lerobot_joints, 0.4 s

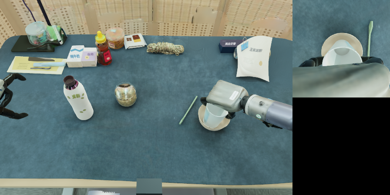R joints 25 -75 33 -92 -120 16 -15, 393 -216 99, 0 0 -100, 57 82 0, 70, tips -16 83 132, -24 142 143, -35 75 101, -46 77 80, -64 76 77. L joints -7 -65 -4 -96 83 84 1, 338 393 204, 48 -51 -72, 87 17 46, 96, tips 5 68 143, 14 154 145, 28 73 100, 37 82 77, 52 86 66. Camera 3 -3 715, 57 4 -82, 6 -100 -1
{"right_j1.pos": 24.7, "right_j2.pos": -74.6, "right_j3.pos": 32.7, "right_j4.pos": -92.2, "right_j5.pos": -120.5, "right_j6.pos": 15.8, "right_j7.pos": -14.9, "right_grip.pos": 70, "right_thumb_x.pos": -16.1, "right_thumb_y.pos": 82.6, "right_thumb_z.pos": 132.0, "right_index_x.pos": -23.8, "right_index_y.pos": 141.6, "right_index_z.pos": 143.1, "right_middle_x.pos": -34.9, "right_middle_y.pos": 74.9, "right_middle_z.pos": 101.2, "right_ring_x.pos": -46.1, "right_ring_y.pos": 76.9, "right_ring_z.pos": 80.4, "right_little_x.pos": -63.9, "right_little_y.pos": 76.0, "right_little_z.pos": 77.1, "left_j1.pos": -7.2, "left_j2.pos": -65.4, "left_j3.pos": -3.8, "left_j4.pos": -96.4, "left_j5.pos": 83.3, "left_j6.pos": 83.8, "left_j7.pos": 0.7, "left_grip.pos": 100, "left_thumb_x.pos": 5.2, "left_thumb_y.pos": 68.0, "left_thumb_z.pos": 143.2, "left_index_x.pos": 13.6, "left_index_y.pos": 154.1, "left_index_z.pos": 144.7, "left_middle_x.pos": 28.4, "left_middle_y.pos": 72.6, "left_middle_z.pos": 100.4, "left_ring_x.pos": 37.2, "left_ring_y.pos": 81.9, "left_ring_z.pos": 77.1, "left_little_x.pos": 52.2, "left_little_y.pos": 85.7, "left_little_z.pos": 66.4}

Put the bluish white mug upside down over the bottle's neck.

{"right_j1.pos": 26.4, "right_j2.pos": -61.6, "right_j3.pos": 37.5, "right_j4.pos": -103.5, "right_j5.pos": -115.9, "right_j6.pos": 11.2, "right_j7.pos": -8.6, "right_grip.pos": 49, "right_thumb_x.pos": -16.1, "right_thumb_y.pos": 82.5, "right_thumb_z.pos": 132.0, "right_index_x.pos": -23.8, "right_index_y.pos": 141.6, "right_index_z.pos": 143.1, "right_middle_x.pos": -34.9, "right_middle_y.pos": 74.9, "right_middle_z.pos": 101.2, "right_ring_x.pos": -46.1, "right_ring_y.pos": 76.9, "right_ring_z.pos": 80.4, "right_little_x.pos": -63.9, "right_little_y.pos": 76.0, "right_little_z.pos": 77.1, "left_j1.pos": -10.4, "left_j2.pos": -62.1, "left_j3.pos": -3.3, "left_j4.pos": -100.0, "left_j5.pos": 86.0, "left_j6.pos": 81.6, "left_j7.pos": -1.6, "left_grip.pos": 100, "left_thumb_x.pos": 5.2, "left_thumb_y.pos": 68.0, "left_thumb_z.pos": 143.2, "left_index_x.pos": 13.6, "left_index_y.pos": 154.1, "left_index_z.pos": 144.7, "left_middle_x.pos": 28.4, "left_middle_y.pos": 72.6, "left_middle_z.pos": 100.4, "left_ring_x.pos": 37.2, "left_ring_y.pos": 81.9, "left_ring_z.pos": 77.1, "left_little_x.pos": 52.2, "left_little_y.pos": 85.7, "left_little_z.pos": 66.4}
